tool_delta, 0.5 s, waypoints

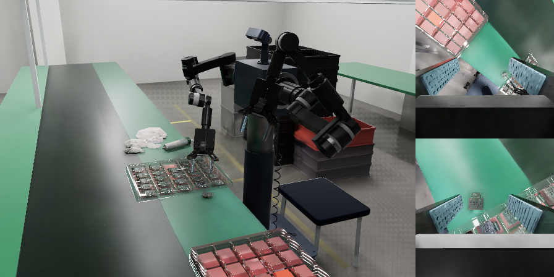R -29 754 1605, -9 84 -54, -99 0 16, 78. L 164 471 1313, -28 95 -10, -85 -20 48, 84. Camera 859, 0 34 94, 100 0 0

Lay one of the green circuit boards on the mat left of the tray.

R358678462481461525502 L500500500500500500500
